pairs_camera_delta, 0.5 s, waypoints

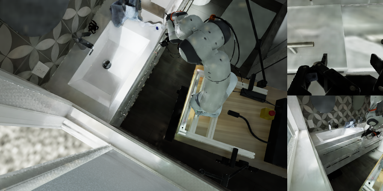R 146 -428 1410, -48 -10 87, -53 83 -20, 88. Camera 1194, 0 -21 -98

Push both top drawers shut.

position x=+23 y=+8 z=-15 rotation rx=-0.2 ry=-1.2 rz=+0.1 grip=+1
